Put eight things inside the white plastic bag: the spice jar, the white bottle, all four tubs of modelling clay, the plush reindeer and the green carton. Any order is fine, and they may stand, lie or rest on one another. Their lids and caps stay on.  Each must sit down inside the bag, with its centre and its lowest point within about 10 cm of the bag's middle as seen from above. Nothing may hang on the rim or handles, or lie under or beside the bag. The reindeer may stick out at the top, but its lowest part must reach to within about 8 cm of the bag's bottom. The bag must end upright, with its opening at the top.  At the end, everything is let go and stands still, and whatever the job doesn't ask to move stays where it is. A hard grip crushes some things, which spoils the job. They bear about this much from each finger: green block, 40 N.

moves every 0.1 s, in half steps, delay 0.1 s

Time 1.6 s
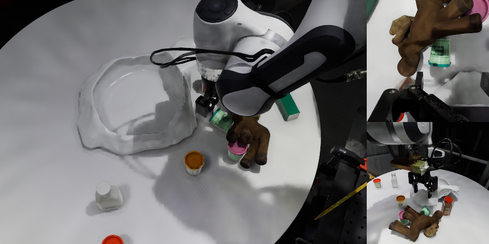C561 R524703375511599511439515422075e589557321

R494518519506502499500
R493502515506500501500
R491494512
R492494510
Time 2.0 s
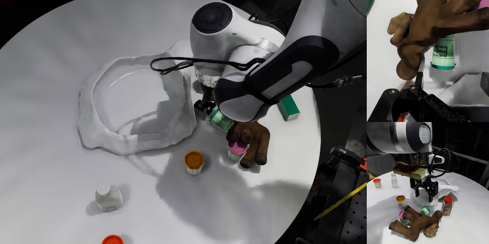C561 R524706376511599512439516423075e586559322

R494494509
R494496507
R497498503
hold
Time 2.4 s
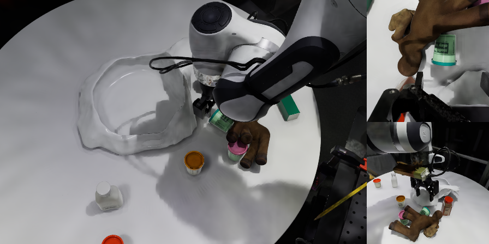C561 R523705377511599513439517423075e586559321

hold
hold
R498536508500506500500
R495572515500510500500
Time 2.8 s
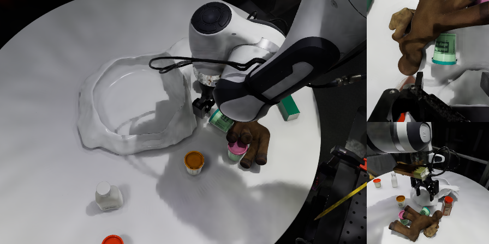C561 R523705378511598514438517423075e584561322

R498598518500510500500
R500612518498510500500
R502604517498508500500
R501590515498506500500
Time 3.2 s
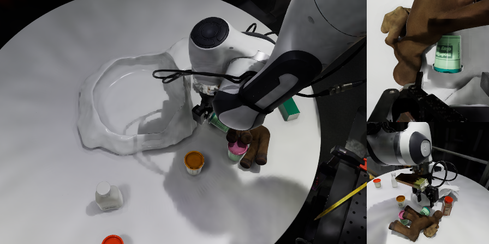C561 R524718380512598515436519426075e579567324

R497570512
R496554509
R502530502495504503460
R507514495495504503460
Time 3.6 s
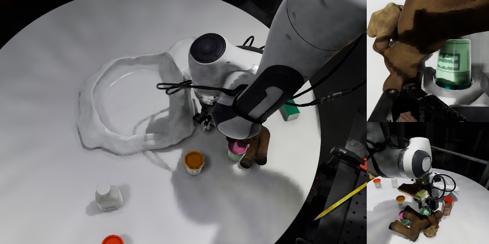C561 R524727381513598515436520426074e574573327

R506504493495504503460
R504500491495504503460
R504500491495502503460
R504500491495504503460
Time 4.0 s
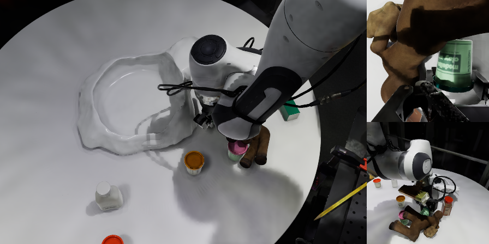C561 R525728381513598515436520426051e573574327

R504500491495504503460
R504500491495504503460
R506500491
R506500491
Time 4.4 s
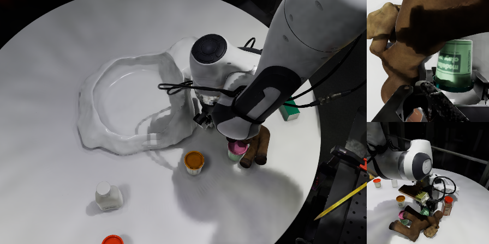C561 R525728381512598514434519427051e573574327

R506500491
R504500491
R504500491
R504500493
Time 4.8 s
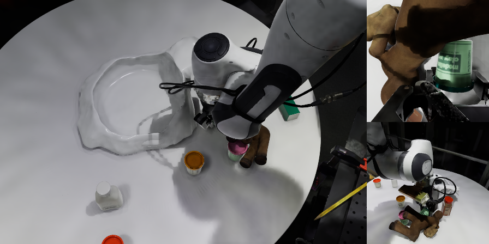C561 R525728381511599513434517427051e574573328

R503500497
hold
hold
hold
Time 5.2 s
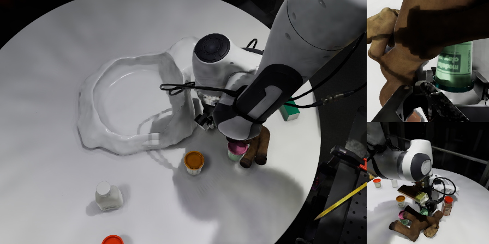C561 R525728380511599513434517427051e575572327

R492474508
R482450517
R481402512500492498490
R484358507500486498490
R457330517500472498490
R434318522500460498490
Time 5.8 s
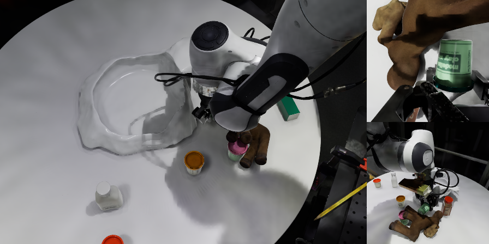C561 R522718381510599513437516424051e578568326

R412324528503454497490
R397338533503450497490
R376370544505450495490
R357398555505448495490
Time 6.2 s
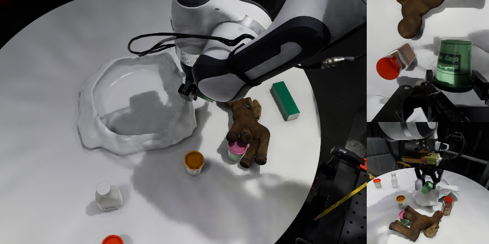C561 R507690383504599514459514410051e585560323

R350472559506448493490
R347540565506450493490
R385614557506460493490
R420660548504470493490
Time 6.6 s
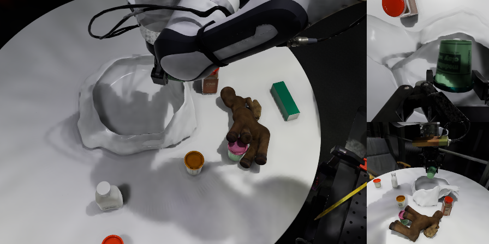C561 R488687387501599515483515403051e580566325

R450668540505480495490
R461654537506488499490
R468628532508494502490
R469608530508496502490
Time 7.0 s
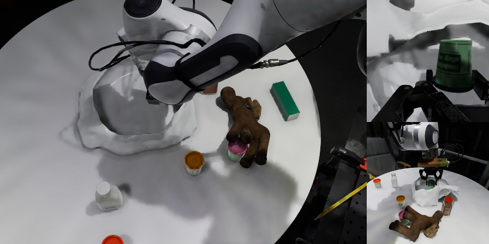C561 R485712389502599514491514401051e570581331

R472586527508498502490
R472574527508498502490
R478554524508498502490
R483538521508500502490
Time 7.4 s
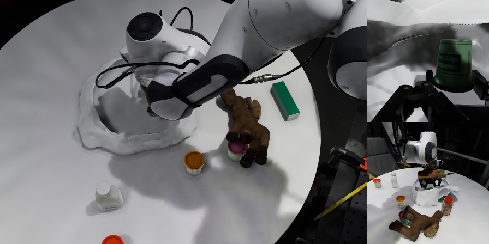C561 R485724389502599514492514401051e566589333

R488524518508500502490
R490514516508500502490
R490506516508500502490
R490504516508500502490
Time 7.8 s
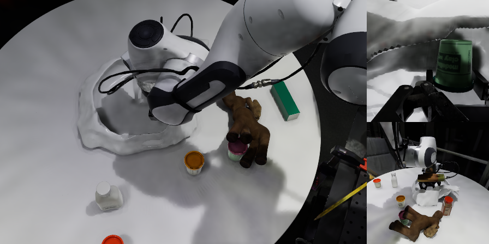C561 R485727389502599514492514401051e565591333

R490502516508500500490
R490504516508500500490
R490504516508500500490
R490504516508500500490
R490502516508502502490
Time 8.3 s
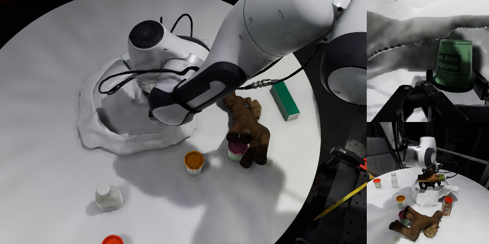C561 R485727389502599515493515401051e565591333

R491502514
R494502511
R494502507
R496500501
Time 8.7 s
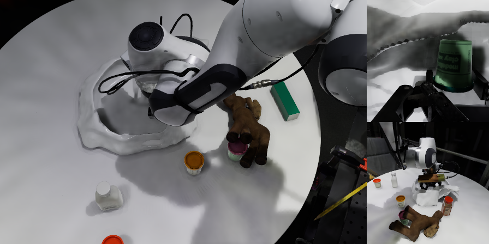C561 R484727391501598517492517402051e565592333

hold
hold
hold
hold
